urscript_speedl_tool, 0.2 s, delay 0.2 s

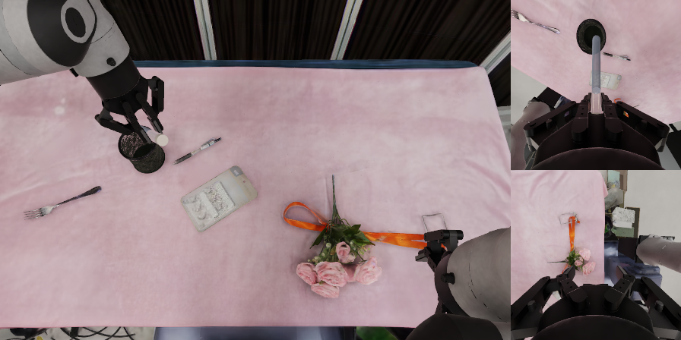R 237 542 25, 2 100 -2, -4 -2 -100, 85. L -207 590 313, 22 93 -29, 73 5 68, 19. Camera 846, -2 93 37, 100 2 0

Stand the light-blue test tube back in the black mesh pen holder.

speedl(in_tool([0.000, 0.000, 0.000, 0.00, 0.00, 0.00]), a=5) # right
rq_move(0) # right
speedl(in_tool([0.015, -0.025, -0.011, 0.01, -0.10, -0.01]), a=5) # left
rq_move(255) # left
